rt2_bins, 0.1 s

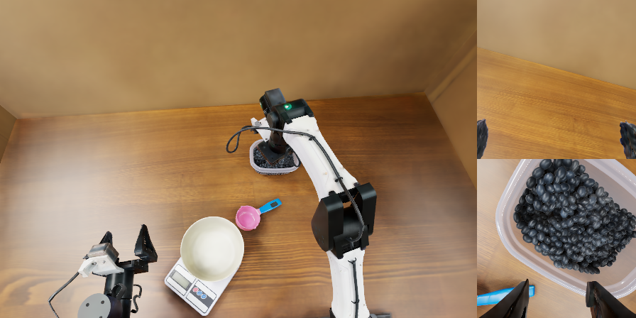R 462 -132 129, 12 1 -99, 51 -86 6, 36. L 246 258 195, 100 3 -8, 5 -97 25, 88. Camera 71 -4 865, 47 -2 -88, -7 -100 -1

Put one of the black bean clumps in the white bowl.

0 129 128 128 130 128 115 151 128 128 128 128 128 128 0
